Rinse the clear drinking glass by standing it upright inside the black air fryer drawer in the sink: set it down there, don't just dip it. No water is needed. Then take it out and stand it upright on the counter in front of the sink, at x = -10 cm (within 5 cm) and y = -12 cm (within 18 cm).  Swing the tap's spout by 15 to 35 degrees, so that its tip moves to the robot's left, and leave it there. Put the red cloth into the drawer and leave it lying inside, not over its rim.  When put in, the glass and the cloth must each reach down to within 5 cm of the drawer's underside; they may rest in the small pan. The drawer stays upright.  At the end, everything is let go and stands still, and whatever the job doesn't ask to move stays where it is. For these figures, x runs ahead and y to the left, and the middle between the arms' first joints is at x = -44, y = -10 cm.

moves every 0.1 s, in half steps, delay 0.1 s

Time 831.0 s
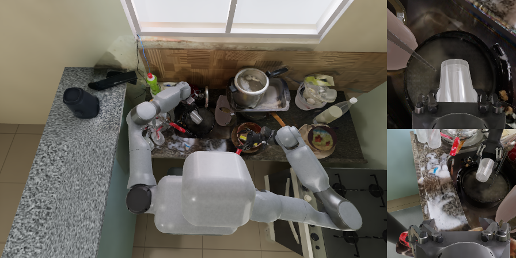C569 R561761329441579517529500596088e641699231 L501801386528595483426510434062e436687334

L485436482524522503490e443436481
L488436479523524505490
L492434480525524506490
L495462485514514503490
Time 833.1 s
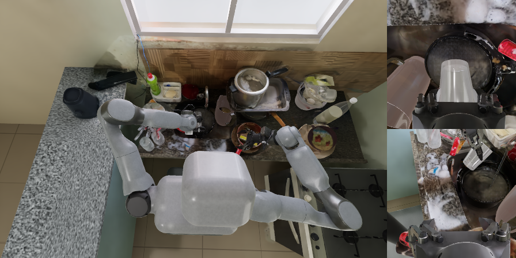C569 R561761329441579517529500596088e641699231 L504776370521588543402518512062e423654323

L521494462518530494490e481502494
L517496461518530492490e477506495
L519498461518530492490
L518502455516530493490
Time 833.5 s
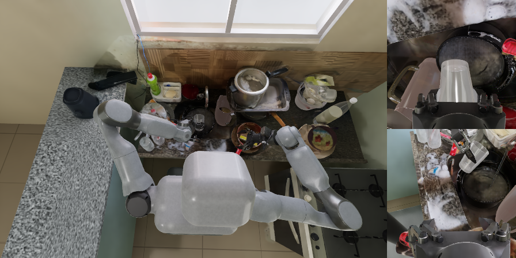C569 R561761329441579517529500596088e641699231 L509774364535579550408518536062e421653322

L522500458518530492490
L522500458518530492490
L520504455518530494490
L522502458518530494490e482530508
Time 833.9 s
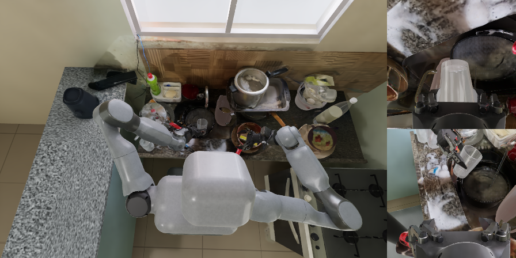C569 R561761329441579517529500596088e641699231 L514773356551569551420517558062e421654323

L522502458518530492490e470542508
L519502461516528491490
L521504460516530491490
L521502460518530492490e478540505
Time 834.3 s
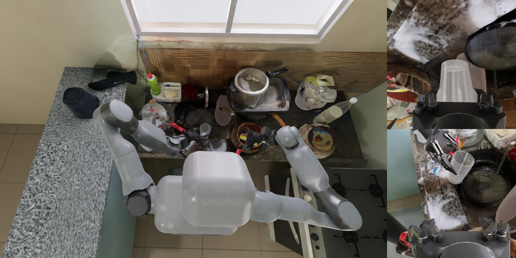C569 R561761329441579517529500596088e641699231 L519773348566558547436511576062e418660324

L519504461518530494490e467548503
L517502469518526492490
L521502470518528492490
L517514469516526493490e475552503
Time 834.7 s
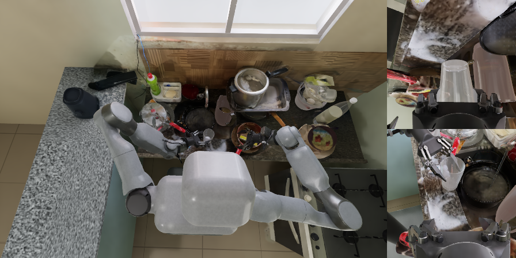C569 R561761329441579517529500596088e641699231 L524773339579548538456503590062e415667325

L516518473516522493490e462564498
L507514487507510495490
L505514495505506497490
L505516495505506497490e467546491
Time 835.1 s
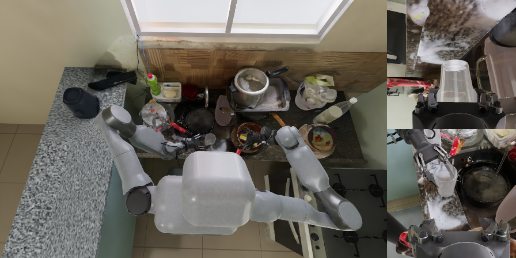C569 R561761329441579517529500596088e641699231 L526776334585542531468496595062e411676325

L503520495e458552487
L502512498
L507508497502502498490
L505510497e478532489
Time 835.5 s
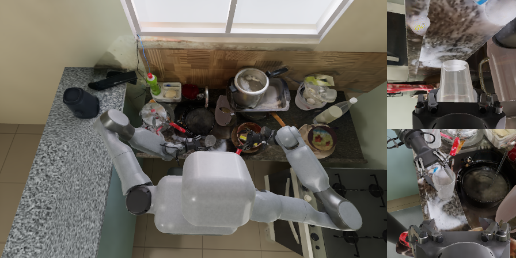C569 R561761329441579517529500596088e641699231 L527780333586542530470495595062e406683324

L505512497502504498490e472538486
L502508498
L502504502
hold
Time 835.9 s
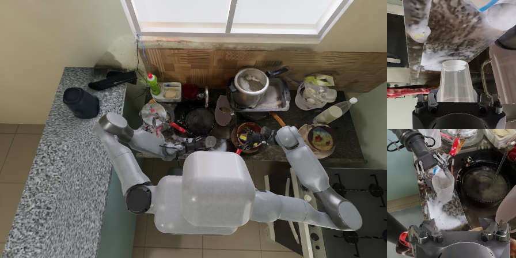C569 R561761329441579517529500596088e641699231 L527782332587541528472494596062e403688323

hold
L502496500
L502496500
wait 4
L500506500
L500512500
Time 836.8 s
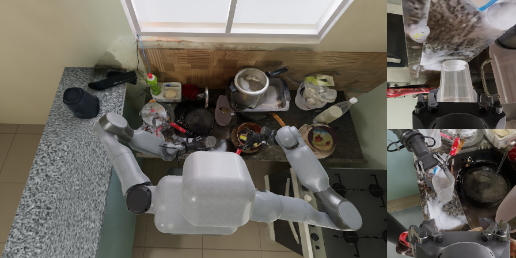C569 R561761329441579517529500596088e641699231 L527782332587541528472494596062e403688323

L500512500
L500510500e484524490
L500510500e480526487
L500510502
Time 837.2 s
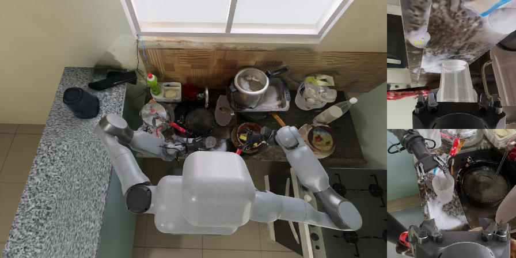C569 R561761329441579517529500596088e641699231 L527784332587541528472494596062e402691322

L502508500
L500510500
L500510498
L502510498
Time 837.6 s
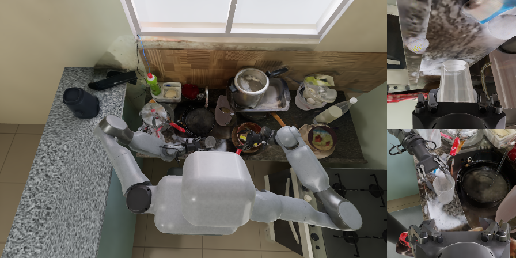C569 R561761329441579517529500596088e641699231 L527786333587540529471494596062e401694321

L502510498
L500512500e495514497
L500500500
L500500500500500500490
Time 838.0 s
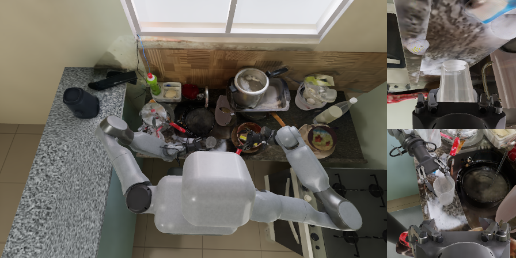C569 R561761329441579517529500596088e641699231 L528786333587539528472494596062e401695321

hold
hold
L500502500500500500528
L500502500500500500528
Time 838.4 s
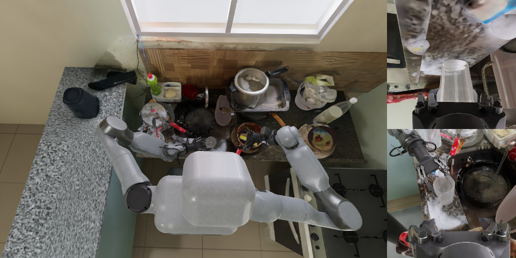C569 R561761329441579517529500596088e641699231 L528786332587539528472494596064e401696321

L500502500500500500522
L500502500500500500506
hold
hold
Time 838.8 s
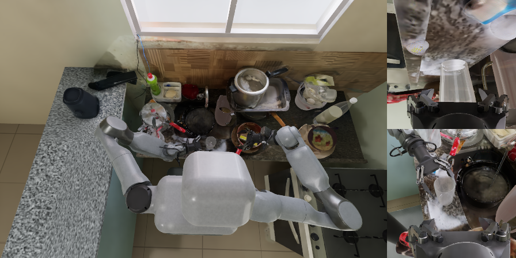C569 R561761329441579517529500596088e641699231 L528786333588539528472494596089e400695320

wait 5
L483460494
L468420489
L462404496498498500500
L465408500
L475436513485488495500
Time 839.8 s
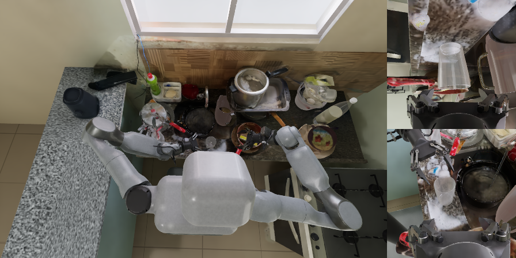C569 R561761329441579517529500596088e641699231 L522772332587540529471494596089e392685314

L483464521474480490500
L488478526472478488500
L488480536472476488500
L488482536472478488500
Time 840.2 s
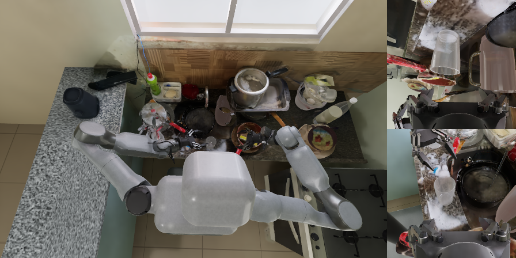C569 R561760329441579517529500596088e641699231 L518765338585540534457514589089e386681308

L487482538472478490500
L485484540472476490496
L487482542474476488500
L485486542472478488500
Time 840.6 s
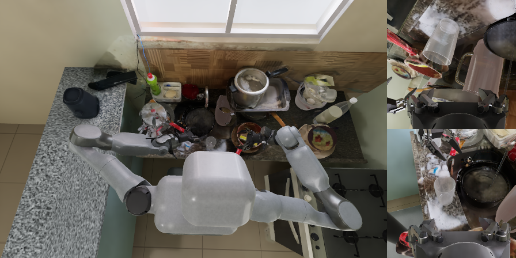C569 R561760329441579517529500596088e641699231 L515763345582541540445536575087e383682305

L485486542472478490500
L482486543474476486500
L485482542477474483500
L480488543477474483500
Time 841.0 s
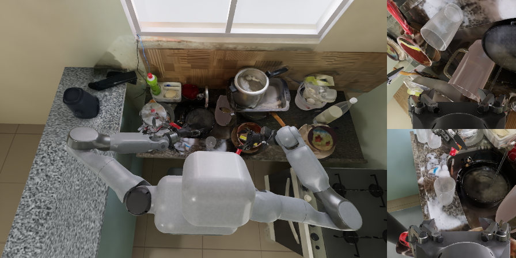C569 R561760329441579517529500596088e641699231 L512760354578543545438555555085e380683302

L483488541477474483500
L480488543478474481495
L481488541480474481495
L478490542480474481495
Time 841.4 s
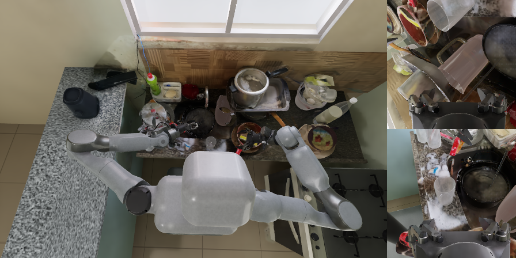C569 R561760329441579517529500596088e641699231 L508759362574541553438571532083e379686300

L481490541477474483500
L480490543477474483500
L480488543480474481500
L478492542480472481500
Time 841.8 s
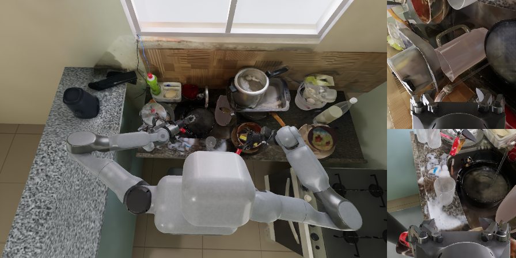C569 R561760329441579517529500596088e641699231 L504757370569542560444583507079e378688299

L481492541478474481500
L483492541480474481500
L480492545484472480500
L485496542482472480495
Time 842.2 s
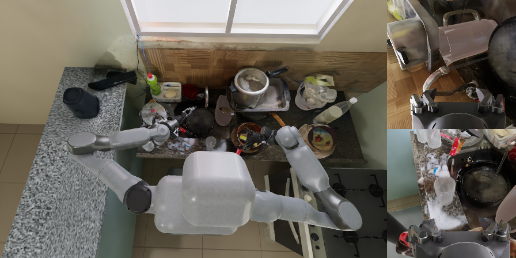C569 R561760329441579517529500596088e641699231 L500756379562542566457589483079e378691300

L485498540482472480495
L487494540484472480495
L487498540482472482500e515504518
L489498541482472480500e518500522
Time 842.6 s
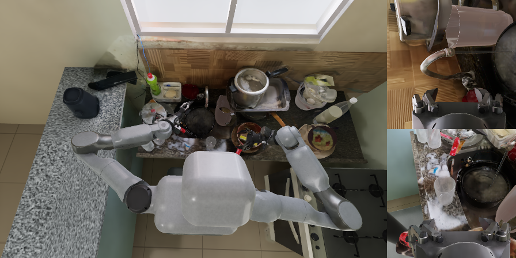C569 R561760329441579517529500596088e641699231 L496757387553544573476590463074e380695302

L487496540484472480500
L486500538483472482500
L490500537484472480500
L492500535484472480500e528476533
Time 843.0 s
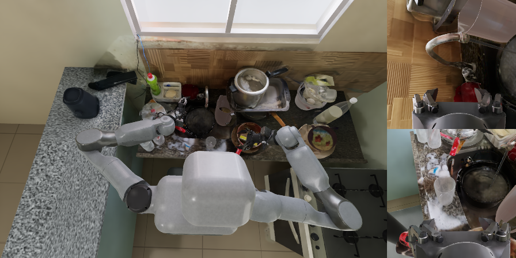C569 R561760329441579517529500596088e641699231 L494757394543548577498585448074e384696306

L490504535483470482500e538434543
L488502536485470486495
L488504534485470486495
L491506533483470486495e542456534
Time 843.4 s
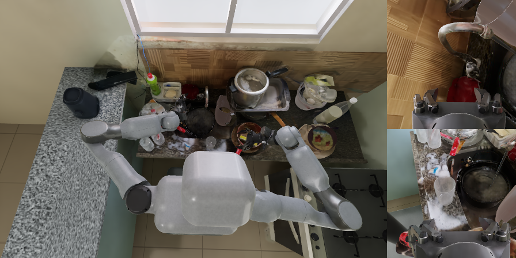C569 R561760329441579517529500596088e641699231 L492759400533553578522576439071e390689313

L493506531483470486500e542462532
L493504533485470486500
L495506530485470484500
L498508528485468484500
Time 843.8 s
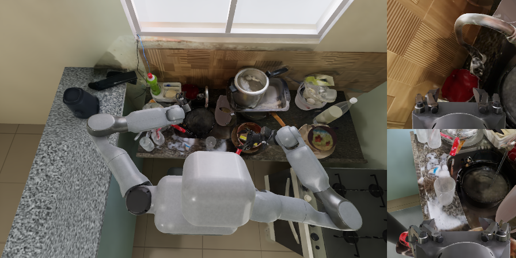C569 R561760329441579517529500596088e641699231 L491761406522561576544563437068e398683319

L498510526483470484500e538486523
L498508526483470484500e536484520
L492506529485468486500
L497508524483468484495
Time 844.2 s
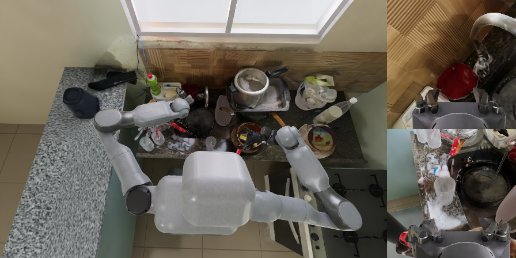C569 R561760329441579517529500596088e641699231 L491764410513569571565549441068e406682324

L500510520483468484495e537480516
L500510520483470484500e541466517
L495504523485470486500
L491508523483468486500
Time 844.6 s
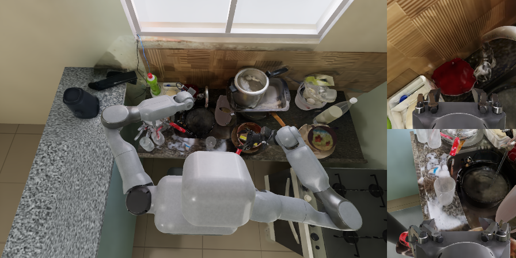C569 R561760329441579517529500596088e641699231 L492767413507577563582532452063e413680327

L498510518481468484500e540480513
L500510518483468484500e544472512
L493506523484468488500
L494508519484472488500
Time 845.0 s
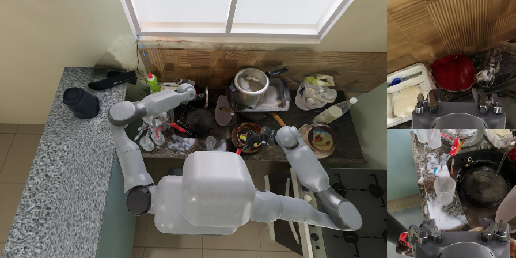C569 R561760329441579517529500596088e641699231 L492770415503585552594516469063e420677330

L497510516487474487500
L497506514490480490500e525492506
L499508512488480491495e527494506
L497506514488476491495
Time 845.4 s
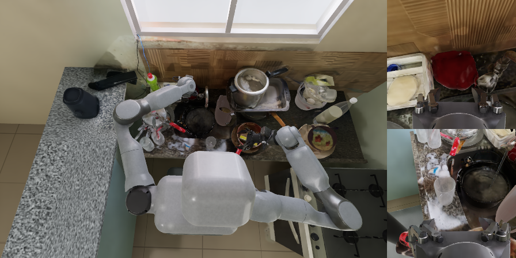C569 R561760329441579517529500596088e641699231 L492772417502590543599505484062e425679331

L495506513490478492500
L496504509495490495500
L499498506
hold
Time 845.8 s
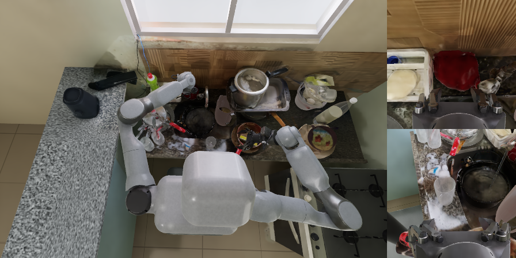C569 R561760329441579517529500596088e641699231 L492773419502593538600500495059e429680333

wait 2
L499518522
L500538547
L498540547
L494542538
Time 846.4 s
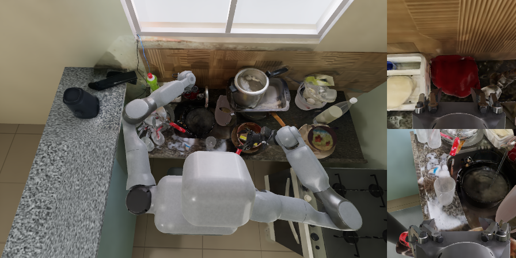C569 R561760329441579517529500596088e641699231 L493778425503593538600499494059e433684334

L495544532
L495544523e530542505
L495524513
L499520506
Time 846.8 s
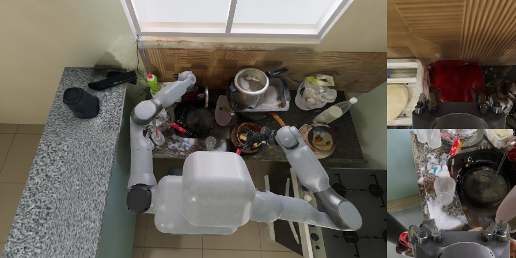C569 R561760329441579518529500596088e641699231 L492786430502593538600500494059e439691335

L503522505
L502526502
L500520502
L498514502
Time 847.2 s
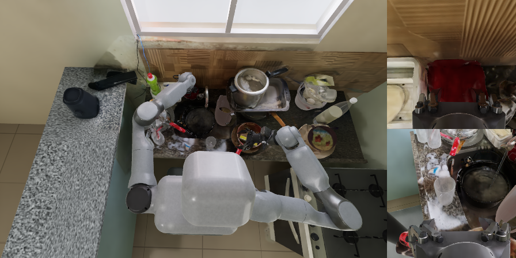C569 R561760329441579518529500596088e641699231 L493790431503593538600499495059e441694335

L498516500
L498518500
L497522497
L495526495
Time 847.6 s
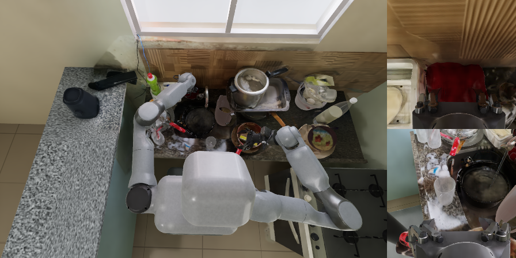C569 R561760329441579518529500596088e641699231 L493791432503592539600499495059e442694335

L493522492
L492520492e508500500
L492520492e508500500
L492516492
